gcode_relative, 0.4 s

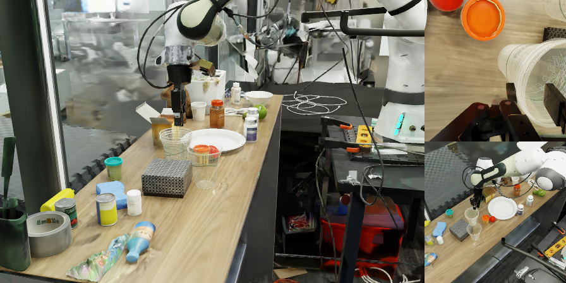R 646 219 138, -8 34 -94, -14 93 35, 27. Camera 275 1392 533, 21 -91 -35, -97 -23 0

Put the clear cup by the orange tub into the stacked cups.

G91 G1 X0.4 Y1.0 Z0.0 A0.3 B0.1 C0.0 S28.4
